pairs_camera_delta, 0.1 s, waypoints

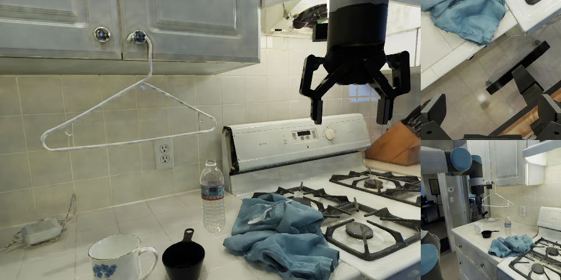R 214 -31 409, 2 99 17, 99 1 -16, 85. Camera 359, -4 -99 -16

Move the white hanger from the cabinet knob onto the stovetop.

position x=-5 y=-2 z=+2 grip=-5
